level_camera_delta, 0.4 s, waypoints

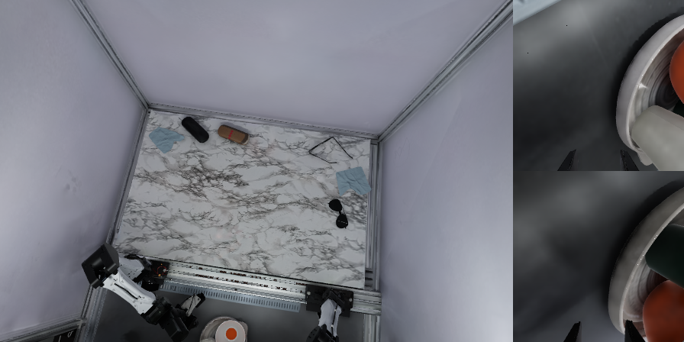R -19 1395 -352, -40 87 30, -75 -49 43, 31. L -240 1379 -201, 39 89 -26, 74 -46 -49, 31. Camera 1439, 1 96 30, 100 -1 0

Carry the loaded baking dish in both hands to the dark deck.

R504465497495502504499 L502480495497501496499
